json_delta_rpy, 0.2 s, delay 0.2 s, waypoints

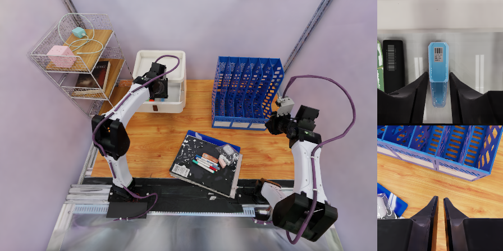R 294 -348 195, 78 21 -58, 26 -97 -1, 8. L 477 169 184, 66 -3 -75, -3 -100 2, 25. Camera -114 11 860, 51 2 -86, 2 -100 -1

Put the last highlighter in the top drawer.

{"right": {"position": {"x": -0.1, "y": -0.1, "z": -0.4}, "rotation": {"roll": 0.1, "pitch": 0.0, "yaw": -0.6}, "grip": 0.08}, "left": {"position": {"x": 0.0, "y": 3.5, "z": 1.8}, "rotation": {"roll": 0.6, "pitch": -1.1, "yaw": -0.3}, "grip": 0.42}}
